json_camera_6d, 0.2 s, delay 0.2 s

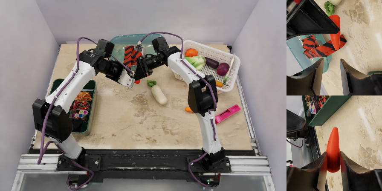R -42 -86 962, -89 34 30, 25 -18 95, 25. L -97 -104 913, 57 18 80, -42 90 9, 32. Camera 977, 0 -48 -88
{"right": {"position": [-0.042, -0.086, 0.962], "rotation": [-0.373, -0.925, -0.075, 0.254, -0.179, 0.951], "gripper": 0.025}, "left": {"position": [-0.097, -0.104, 0.913], "rotation": [0.708, 0.387, -0.591, -0.418, 0.904, 0.092], "gripper": 0.032}}

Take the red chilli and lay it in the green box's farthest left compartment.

{"right": {"position": [-0.043, -0.097, 0.947], "rotation": [-0.350, -0.929, -0.119, 0.219, -0.205, 0.954], "gripper": 0.012}, "left": {"position": [-0.097, -0.104, 0.912], "rotation": [0.706, 0.380, -0.597, -0.409, 0.908, 0.094], "gripper": 0.033}}
